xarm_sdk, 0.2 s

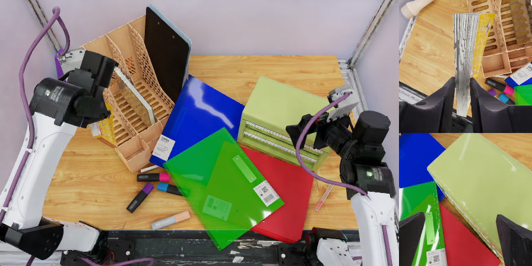R 284 -253 269, 86 42 -31, 40 -91 -12, 91. L 271 288 327, 60 38 -71, 43 -89 -11, 18. Camera -167 7 972, 51 1 -86, 2 -100 -1
right.set_servo_cartesian([284.3, -253.1, 269.2, -158.7, -70.7, 3.6])
right.set_gripper_position(850)
left.set_servo_cartesian([270.7, 288.1, 327.1, -171.3, -44.4, 19.8])
left.set_gripper_position(171)

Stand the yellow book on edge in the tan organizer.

right.set_servo_cartesian([284.3, -253.1, 269.3, -158.8, -70.8, 3.7])
left.set_servo_cartesian([283.2, 278.4, 347.7, -179.2, -48.8, 25.5])
left.set_gripper_position(0)
